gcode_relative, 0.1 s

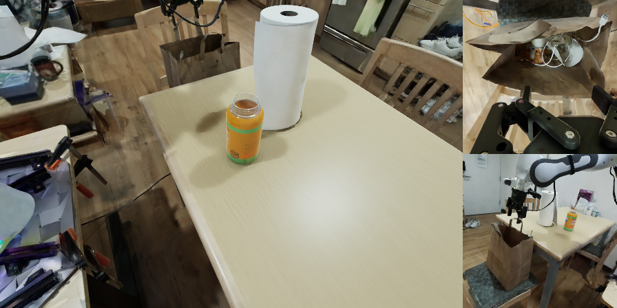R 653 452 153, 13 9 -99, -99 3 -13, 87. Camera 352 -438 487, 31 56 -77, 88 -48 1

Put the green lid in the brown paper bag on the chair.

G91 G1 X0.0 Y0.0 Z0.0 A0.0 B0.0 C0.0 S88.0
